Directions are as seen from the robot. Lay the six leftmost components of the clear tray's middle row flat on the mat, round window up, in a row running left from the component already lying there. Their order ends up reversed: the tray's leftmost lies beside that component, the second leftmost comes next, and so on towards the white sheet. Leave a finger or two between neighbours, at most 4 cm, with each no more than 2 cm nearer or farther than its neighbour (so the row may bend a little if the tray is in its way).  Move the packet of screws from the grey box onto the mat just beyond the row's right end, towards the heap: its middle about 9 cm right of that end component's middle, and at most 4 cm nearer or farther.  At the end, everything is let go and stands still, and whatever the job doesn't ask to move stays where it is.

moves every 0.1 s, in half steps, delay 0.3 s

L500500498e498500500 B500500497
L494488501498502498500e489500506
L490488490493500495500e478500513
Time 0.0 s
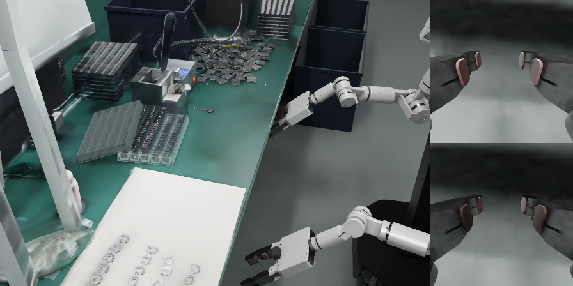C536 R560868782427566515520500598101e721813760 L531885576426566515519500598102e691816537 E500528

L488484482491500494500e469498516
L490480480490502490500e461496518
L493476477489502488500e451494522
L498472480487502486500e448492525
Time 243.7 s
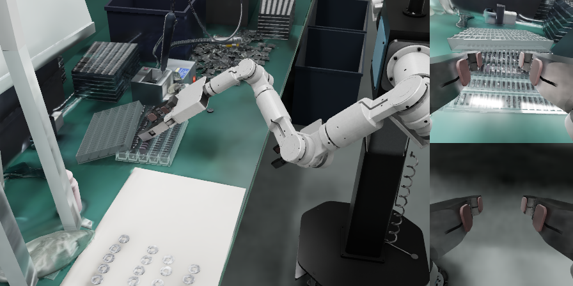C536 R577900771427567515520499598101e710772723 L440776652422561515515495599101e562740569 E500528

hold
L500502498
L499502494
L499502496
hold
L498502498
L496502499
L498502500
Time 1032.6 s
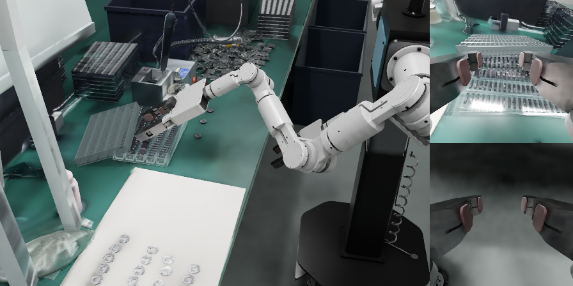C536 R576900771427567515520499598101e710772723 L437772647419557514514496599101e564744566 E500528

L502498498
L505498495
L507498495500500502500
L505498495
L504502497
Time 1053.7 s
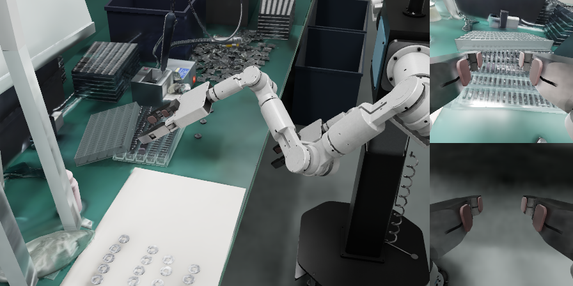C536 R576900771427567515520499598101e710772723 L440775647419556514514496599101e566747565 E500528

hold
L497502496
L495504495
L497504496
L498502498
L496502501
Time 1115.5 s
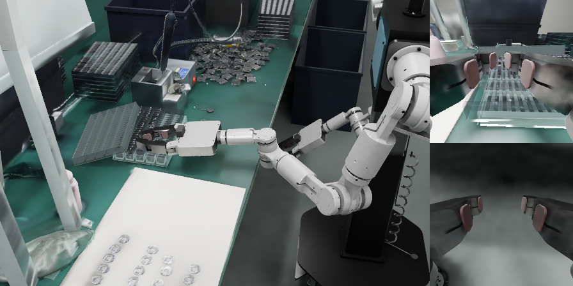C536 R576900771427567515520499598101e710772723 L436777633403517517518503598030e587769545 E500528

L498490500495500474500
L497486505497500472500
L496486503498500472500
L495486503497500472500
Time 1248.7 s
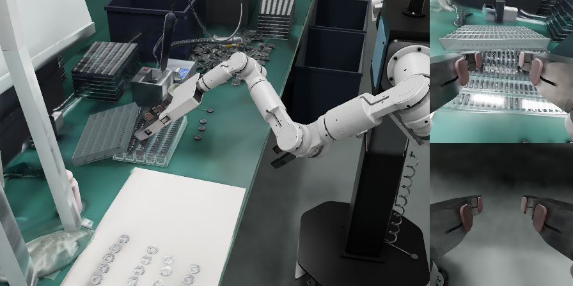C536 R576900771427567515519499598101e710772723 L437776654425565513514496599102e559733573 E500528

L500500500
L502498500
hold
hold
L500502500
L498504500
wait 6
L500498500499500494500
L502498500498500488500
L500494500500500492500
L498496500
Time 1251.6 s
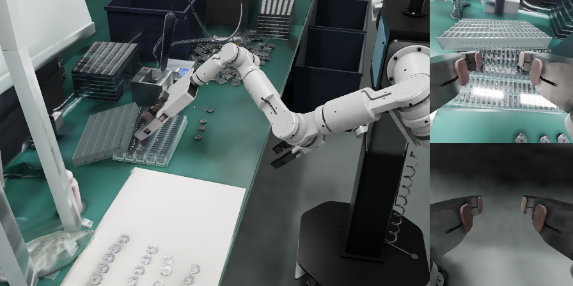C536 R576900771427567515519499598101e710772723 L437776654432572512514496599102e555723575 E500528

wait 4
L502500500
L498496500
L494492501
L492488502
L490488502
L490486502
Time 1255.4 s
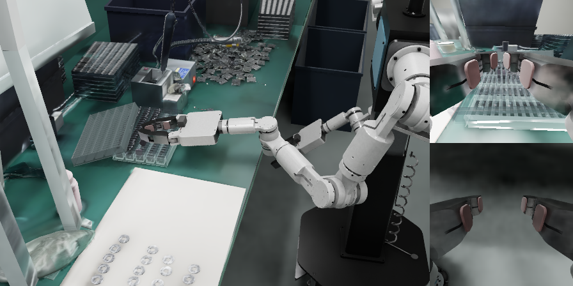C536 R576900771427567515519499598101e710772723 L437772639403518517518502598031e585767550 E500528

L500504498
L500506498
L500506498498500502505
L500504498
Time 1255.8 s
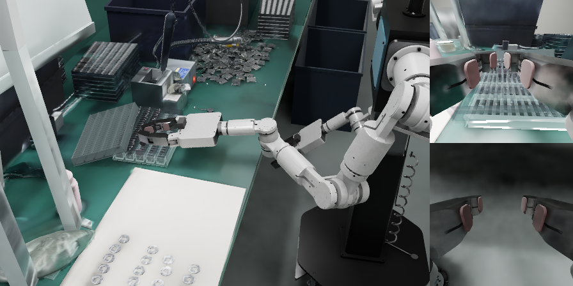C536 R576900771427567515520499598101e710772723 L437774639403518517518502598028e587768551 E500528

L500506498
L498502498
hold
L500500500500500500506
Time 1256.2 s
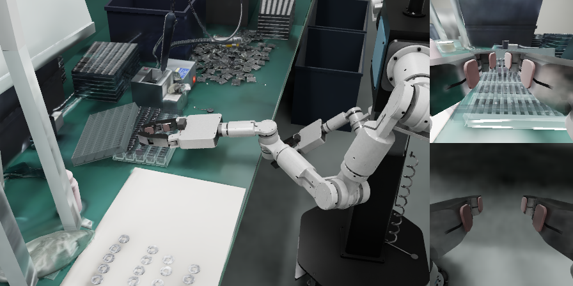C536 R576900771427567515520499598101e710772723 L437775639403518517518502598025e587768550 E500528

L500500500500500500505
L500498500
hold
hold
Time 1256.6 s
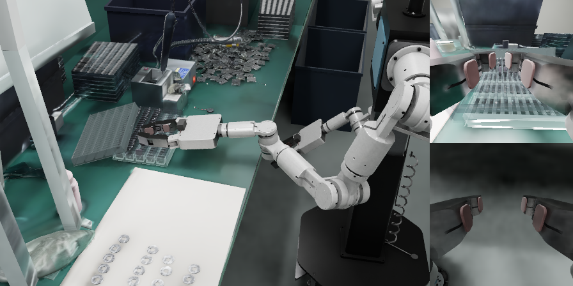C536 R576900771427567515520499598101e710772723 L437775639403518517518502598031e587768550 E500528

L500500500500500500505
L500500500500500500505
hold
hold
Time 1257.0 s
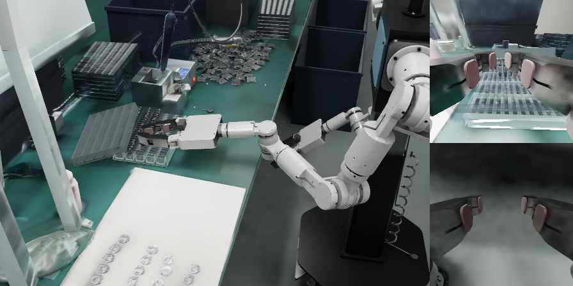C536 R576900771427567515520499598101e710772723 L437775639403518517518502598033e587768550 E500528

hold
L500500500500500500505
hold
hold
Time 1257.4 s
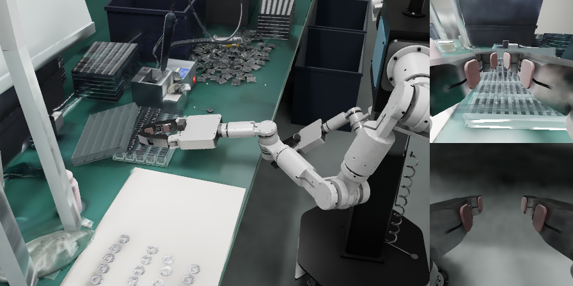C536 R576900771427567515520499598101e710772723 L437775639403518517518502598031e587768550 E500528

hold
hold
L500500500500500500505
hold
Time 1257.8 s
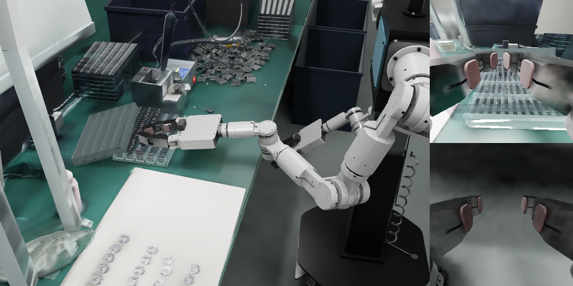C536 R576900771427567515520499598101e710772723 L437775639403518517518502598027e587768550 E500528

hold
hold
L500500500500500500506
L500498500500500500505
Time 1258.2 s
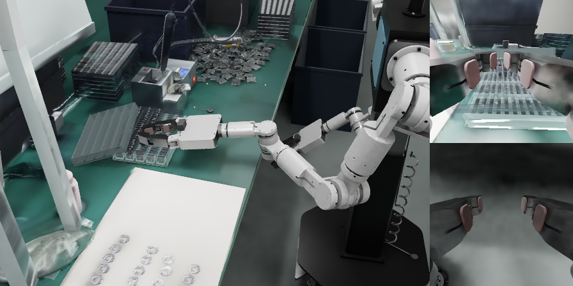C536 R576900771427567515519499598101e710772723 L437775639403518517518502598025e587768550 E500528

hold
hold
hold
L500500498500500500505
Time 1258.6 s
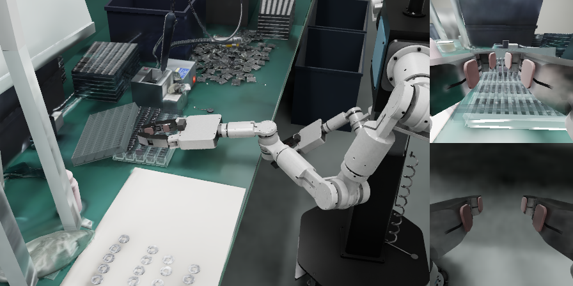C536 R576900771427567515519499598101e710772723 L437775639403518517518502598029e587768550 E500528

L500500498500500500505
hold
hold
hold
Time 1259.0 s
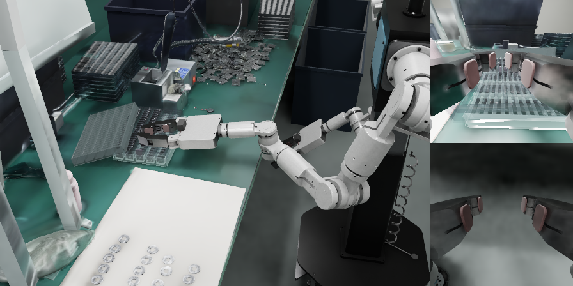C536 R576900771427567515519499598101e710772723 L437775639403518517518502598032e587768550 E500528

L500500500500500500505
L500500502500500500505
hold
hold
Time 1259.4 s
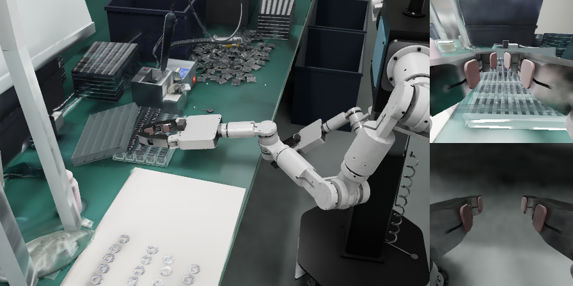C536 R576900771427567515519499598101e710772723 L437775639403518517518502598033e587768550 E500528

hold
hold
L500500500500500500506
hold
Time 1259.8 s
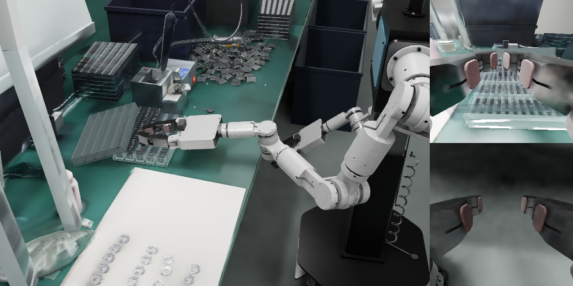C536 R576900771427567515519499598101e710772723 L437775639403518517518502598029e587768550 E500528

hold
hold
L500500500500500500505
hold
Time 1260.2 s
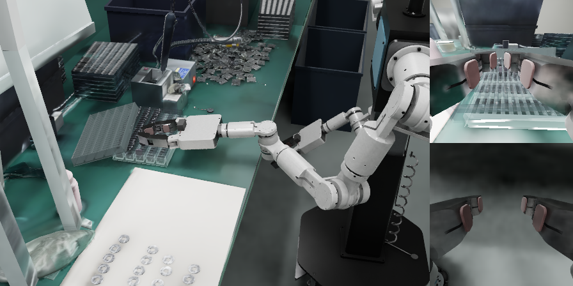C536 R576900771427567515519499598101e710772723 L437775639403518517518502598025e587768550 E500528

hold
hold
hold
L500500500500500500505
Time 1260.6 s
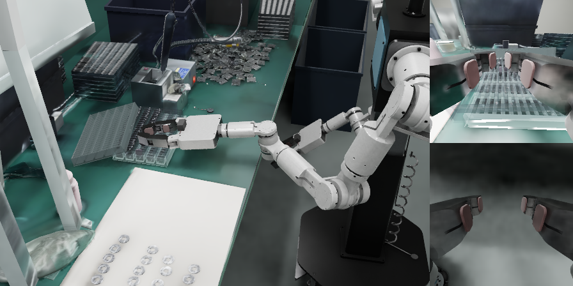C536 R576900771427567515519499598101e710772723 L437775639403518517518502598025e587768550 E500528

hold
hold
hold
L500500500500500500506
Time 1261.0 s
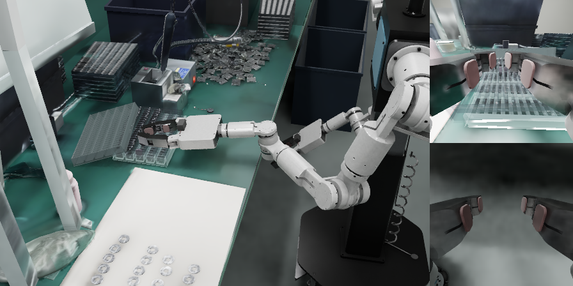C536 R576900771427567515519499598101e710772723 L437775639403518517518502598026e587768550 E500528

L500500500500500500505
L500502500
L500504500
L500504502
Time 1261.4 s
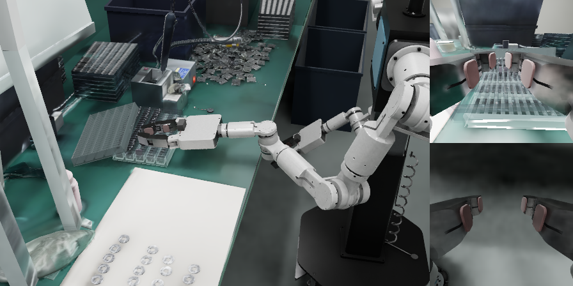C536 R576900771427567515519499598101e710772723 L437775639403518517518502598030e587768550 E500528

L498506500500500500505
L498506500500500500505
L500506500
L500504500
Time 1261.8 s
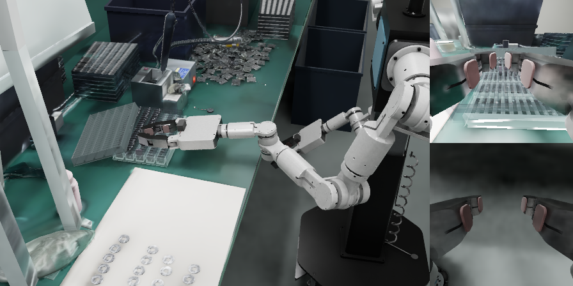C536 R576900771427567515519499598101e710772723 L437776639403518517518502598032e587768550 E500528

L498504500
L498506500500500500505
L500504500500500500505
L500504500
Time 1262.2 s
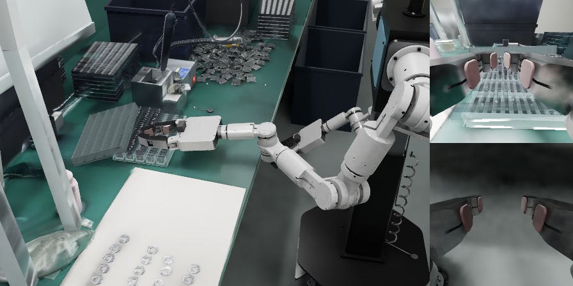C536 R576900771427567515519499598101e710772723 L437777639403518517518502598027e587768550 E500528

L498506500
L498506500
hold
hold
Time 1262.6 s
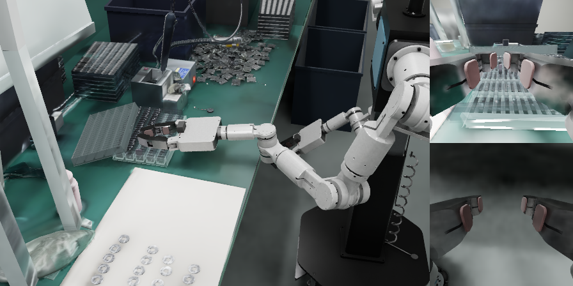C536 R576900771427567515519499598101e710772723 L436777639403517517518503598030e587768550 E500528

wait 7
L500500500
hold
L498500500500500500492
L498500500500500500492
L498500498
hold
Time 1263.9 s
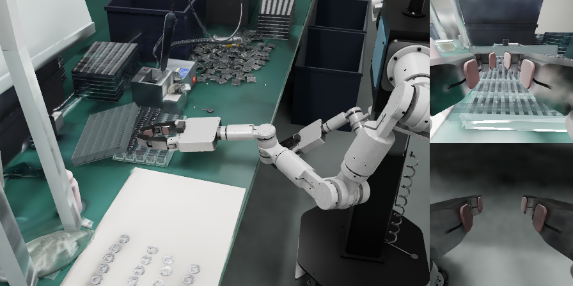C536 R576900771427567515519499598101e710772723 L436777639403517518518502598022e587768550 E500528

L498502500
hold
hold
hold
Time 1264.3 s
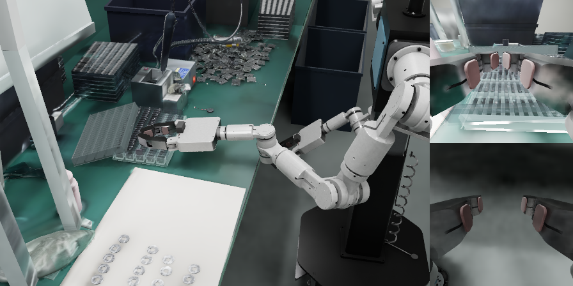C536 R576900771427567515519499598101e710772723 L436777639403517517518502598020e587768550 E500528

hold
hold
L500498498
L498496498
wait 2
L500496500
hold
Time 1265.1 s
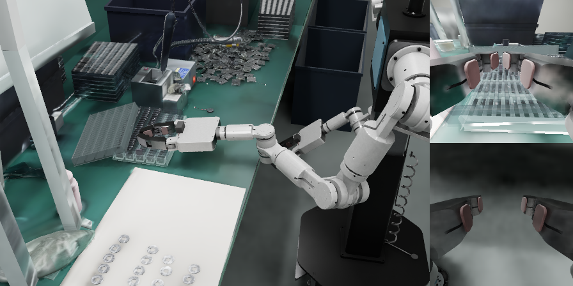C536 R576900771427567515519499598101e710772723 L435777639403517517518502598020e587768550 E500528

L500496500
L500496500
L500494500
L500494500
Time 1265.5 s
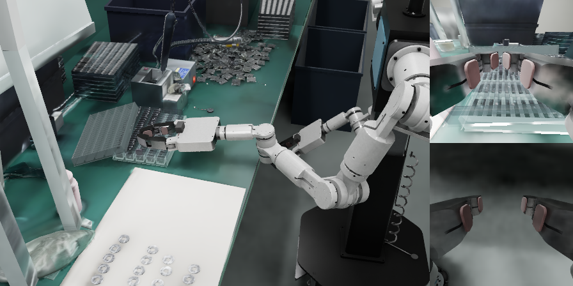C536 R576900771427567515519499598101e710772723 L435777639403517517518502598020e587768550 E500528

L500494500
L500494500
L500494500
L500492500
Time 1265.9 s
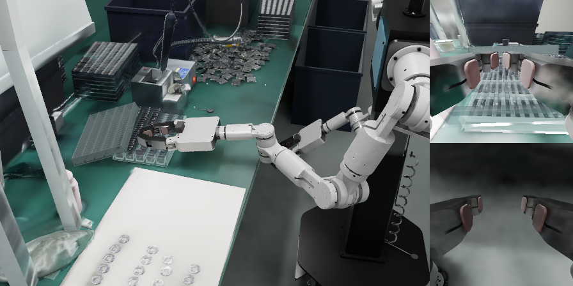C536 R576900771427567515519499598101e710772723 L435777639403518517518503598020e586768550 E500528

L500492500
L500492500
L500494500
L500498500
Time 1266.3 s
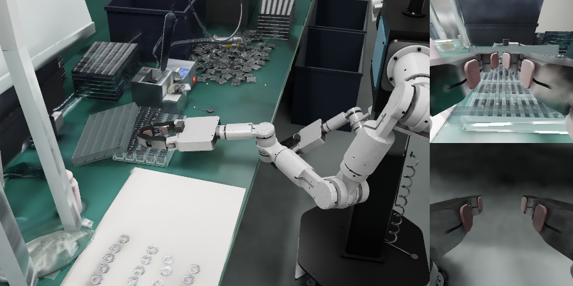C536 R576900771427567515519499598101e710772723 L435777639403518517518503598020e586768550 E500528

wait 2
L502494502
L503492504
L500492502
L500492500
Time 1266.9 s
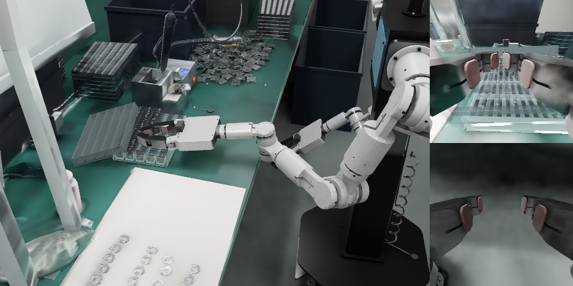C536 R576900771427567515519499598101e710772723 L435776638403518517518503598020e586768551 E500528

L500490500
L500488502
L500486502
L500484500
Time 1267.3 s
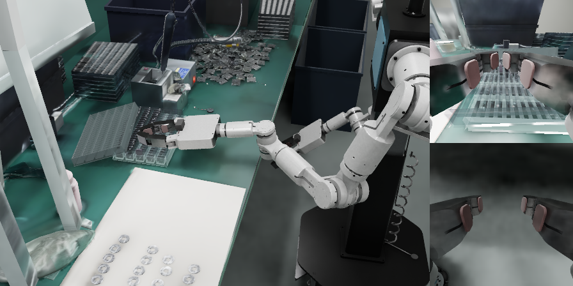C536 R576900771427567515519499598101e710772723 L436774638403518517518503598020e586768551 E500528

L500484500
L500484500
L500480500
L500478502
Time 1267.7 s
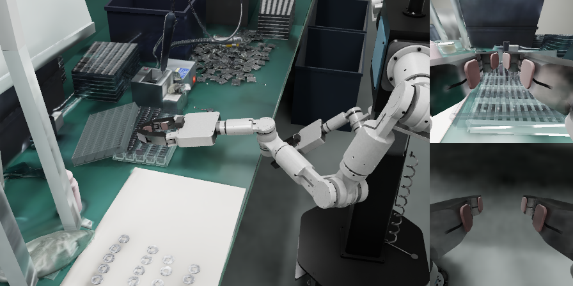C536 R576900771427567515519499598101e710772723 L435771638403518517518503598020e586767551 E500528

L498476500
L500476500
L500486502
L500496502
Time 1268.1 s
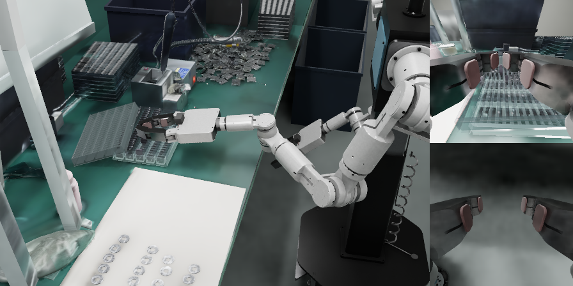C536 R576900771427567515519499598101e710772723 L435767638403518517518503598020e585767551 E500528

hold
hold
hold
L511500504
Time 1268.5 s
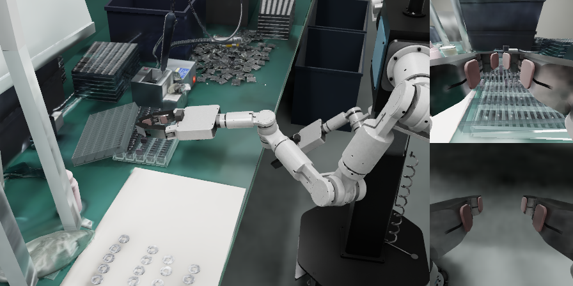C536 R576900771427567515519499598101e710772723 L435765638403518517518503598020e585767552 E500528

L524498506500498498500
L515498505
L516500507
L524500506502500498500
L528502507504498497500
L528498509
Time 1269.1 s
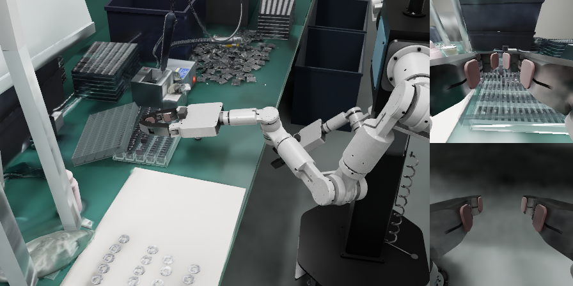C536 R576900771427567515519499598101e710772723 L439765640403519516517502599020e586767554 E500528

L528500509502500498500
L518500507
L518500507502498498500
L524502506
